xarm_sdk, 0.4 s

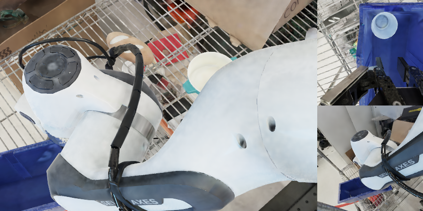R 628 301 138, 7 3 -100, -93 35 -5, 30. Camera 340 332 864, 35 -26 -90, -60 -80 0
arm.set_servo_cartesian([628.0, 300.8, 138.3, -177.0, 3.1, -110.6])
arm.set_gripper_position(288)

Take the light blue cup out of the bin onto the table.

arm.set_servo_cartesian([600.8, 275.4, 126.6, -175.0, 0.9, -111.0])
